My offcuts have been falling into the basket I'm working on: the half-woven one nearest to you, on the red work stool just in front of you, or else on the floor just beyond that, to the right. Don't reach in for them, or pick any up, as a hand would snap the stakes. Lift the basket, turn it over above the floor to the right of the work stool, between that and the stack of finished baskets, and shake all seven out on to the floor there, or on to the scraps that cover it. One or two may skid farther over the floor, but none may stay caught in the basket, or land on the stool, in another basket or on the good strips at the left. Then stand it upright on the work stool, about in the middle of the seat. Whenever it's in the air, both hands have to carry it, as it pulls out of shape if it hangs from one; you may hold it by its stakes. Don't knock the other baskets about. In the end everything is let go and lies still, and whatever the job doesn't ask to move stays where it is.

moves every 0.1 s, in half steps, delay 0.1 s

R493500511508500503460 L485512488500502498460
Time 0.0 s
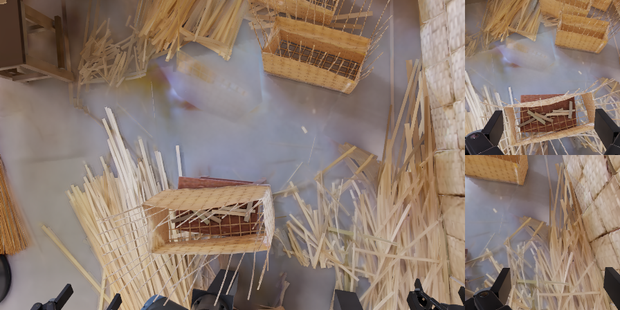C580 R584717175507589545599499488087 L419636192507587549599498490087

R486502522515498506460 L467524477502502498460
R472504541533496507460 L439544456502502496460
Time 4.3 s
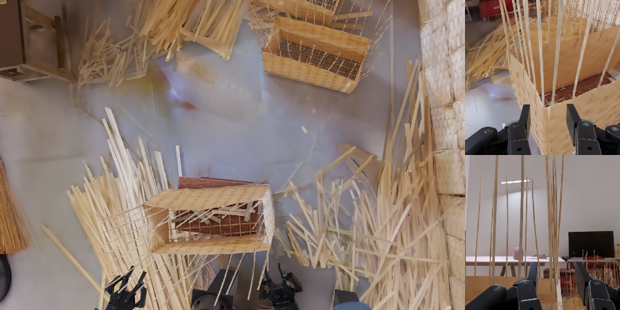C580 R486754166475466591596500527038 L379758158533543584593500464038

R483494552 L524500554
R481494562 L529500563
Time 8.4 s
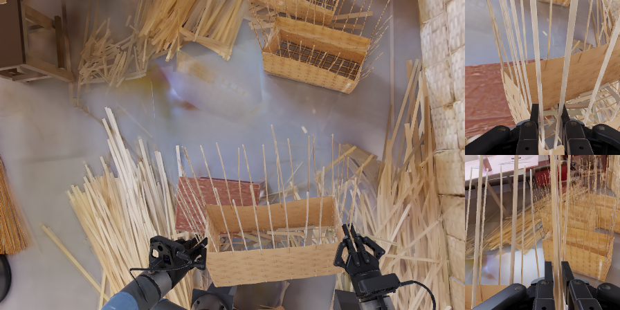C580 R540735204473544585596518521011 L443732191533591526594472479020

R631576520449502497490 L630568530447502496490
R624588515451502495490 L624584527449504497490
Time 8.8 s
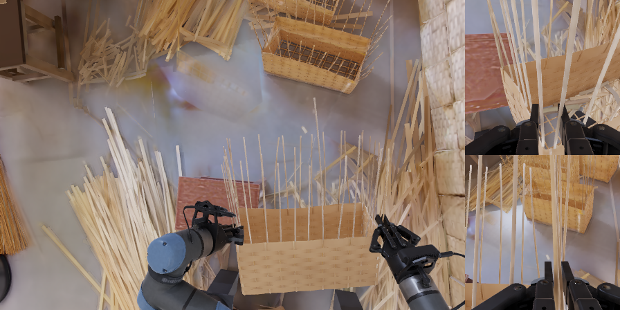C580 R563749207475570567597522514011 L466745196535594495593465488020

R609602504458504499490 L606602517457502497490
R603608503458502499490 L602608515457504497490
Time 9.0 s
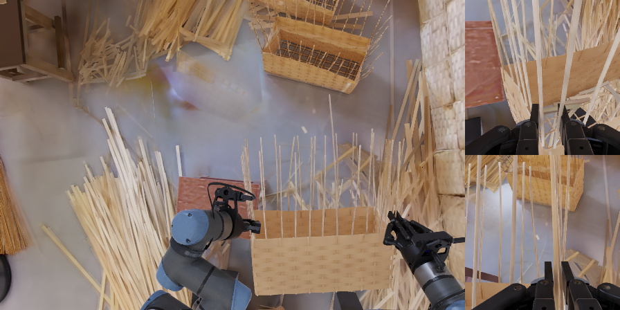C580 R573759208476579557597522510011 L476754198536592482592462492020

R603614501457502497490 L602612515457504497490
R599616499455502497490 L598614514455502497490
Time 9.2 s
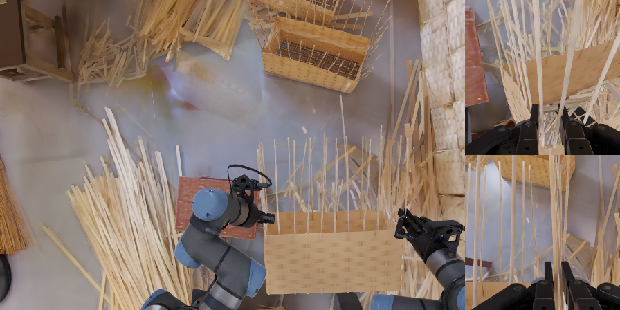C580 R582769208477586546597523506011 L485764200537588470592461496020

R594616498455502497490 L594614510453502497490
R592616496451502497490 L589616509452502499490
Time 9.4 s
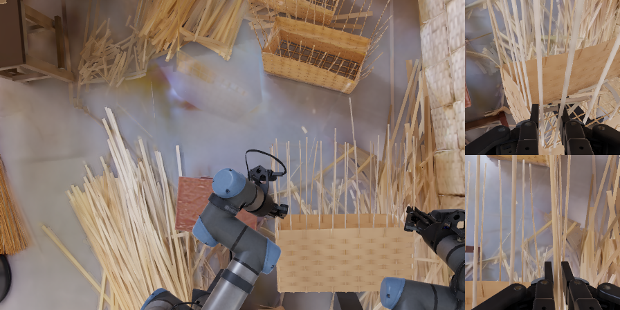C580 R591779208478592534597522502011 L494774201537583458591459502020

R592618494449502497490 L589618507447502498490
R584610493447502498490 L583608505445502498490
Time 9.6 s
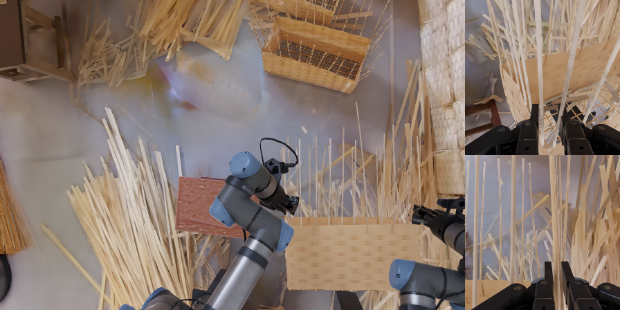C580 R597787207479595523598522499011 L500782202538577449591459506020

R576600492447502498490 L575598502443502498490
R561582489445500498490 L560578500446502500490
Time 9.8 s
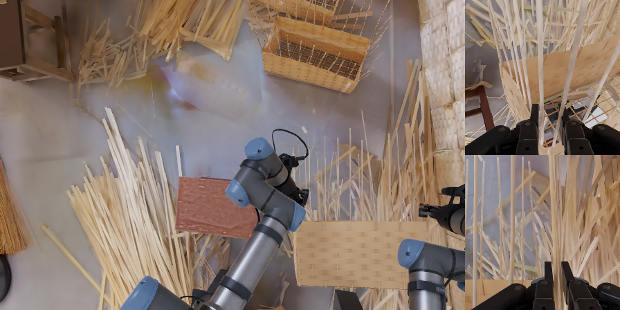C580 R607800206480598503598520494011 L509794202538564433591461514020

R553570486444500500490 L552568496444500500490
R539550486444498500490 L538546494444500500490
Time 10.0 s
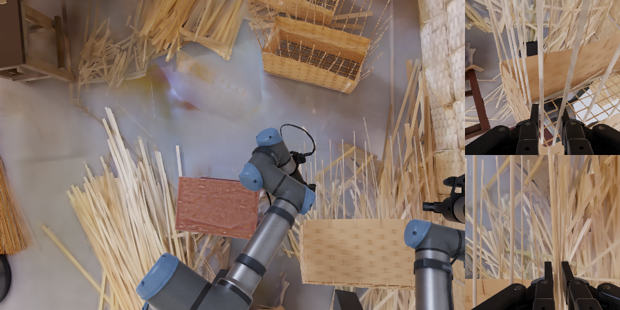C580 R612807205480597486598519490011 L515801202537552423591463520020

R531538485446500500490 L529534491444498500490
R518520482446498500490 L519516488444498500490
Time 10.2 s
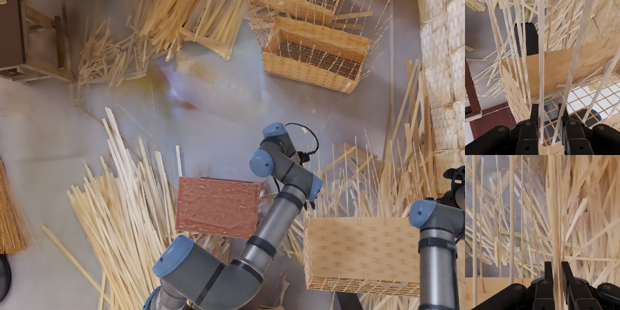C580 R615811204480594473598517488011 L517805202538541417591466525020

R512510479444500500490 L511508487444498502490
R503494475444498500490 L502494486444500500490
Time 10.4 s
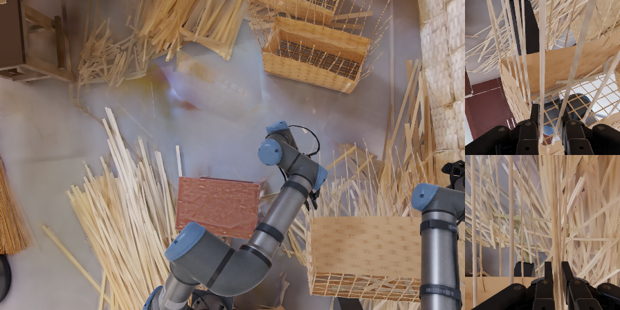C580 R617813202480586453598515485011 L520807200538522410591473532020

R497486474444500500490 L496484484444500500490
R491476473450498499490 L490476481448500500490
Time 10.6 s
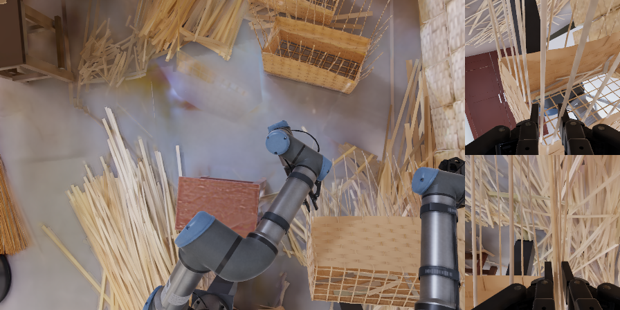C580 R617812200480576439598512483011 L520806199538506408591479536020

R489472473452500499490 L488472481452500501490
R490474479466500500490 L488476485464500500490
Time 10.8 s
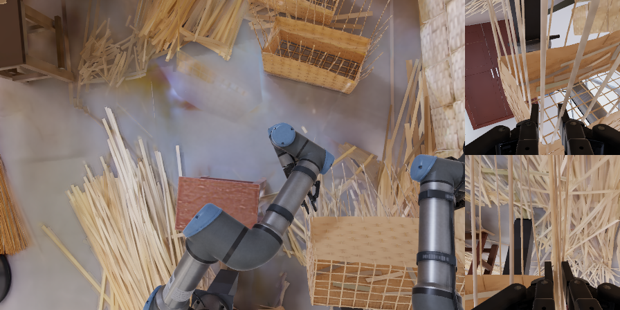C580 R617811198480568429598510482011 L519804198538494408591484539020

R490480485474500499490 L491480489474500501490
R495450492498500500490 L495452490496500500490
